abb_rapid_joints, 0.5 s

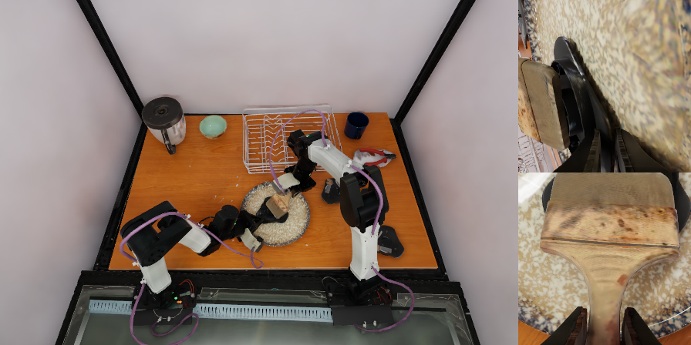R joints 21 117 94 -71 -16 -101, 327 -120 78, -18 23 -96, 84 55 -2, 18. L joints -47 103 24 47 9 95, 246 1 19, 45 -72 -52, -28 44 -85, 8. Camera -155 -12 967, 54 1 -84, -1 -100 -2
T_ROB_R: MoveAbsJ [20.9,116.9,93.9,-71.2,-16.1,-101.3], vmax, fine, tool0;
T_ROB_R: g_MoveTo 18.3;
T_ROB_L: MoveAbsJ [-47.5,102.5,24.2,46.8,9.4,95.4], vmax, fine, tool0;
T_ROB_L: g_MoveTo 8.2;

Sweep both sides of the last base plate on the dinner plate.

T_ROB_R: MoveAbsJ [12.6,117.5,92.7,-70.0,-16.7,-100.7], vmax, fine, tool0;
T_ROB_R: g_MoveTo 0.0;
T_ROB_L: MoveAbsJ [-47.4,102.4,24.5,47.2,9.4,95.5], vmax, fine, tool0;
T_ROB_L: g_MoveTo 5.3;
